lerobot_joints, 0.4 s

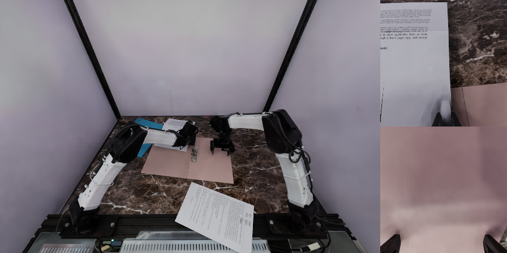R joints 35 128 96 -57 0 38, 360 -172 15, 1 1 -100, -11 -99 -1, 85. L joints -46 140 101 -5 -26 -22, 477 13 23, 74 -15 -65, -21 -98 -1, 8. Camera -165 3 675, 76 0 -65, 0 -100 -1
{"right_j1.pos": 35.1, "right_j2.pos": 127.9, "right_j3.pos": 95.9, "right_j4.pos": -56.7, "right_j5.pos": 0.2, "right_j6.pos": 38.4, "right_grip.pos": 88, "left_j1.pos": -46.2, "left_j2.pos": 140.2, "left_j3.pos": 101.4, "left_j4.pos": -5.3, "left_j5.pos": -25.6, "left_j6.pos": -22.2, "left_grip.pos": 9}

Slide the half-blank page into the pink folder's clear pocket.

{"right_j1.pos": 35.1, "right_j2.pos": 131.1, "right_j3.pos": 95.1, "right_j4.pos": -58.0, "right_j5.pos": 0.3, "right_j6.pos": 38.8, "right_grip.pos": 89, "left_j1.pos": -47.0, "left_j2.pos": 138.0, "left_j3.pos": 97.5, "left_j4.pos": -3.9, "left_j5.pos": -26.0, "left_j6.pos": -23.1, "left_grip.pos": 0}
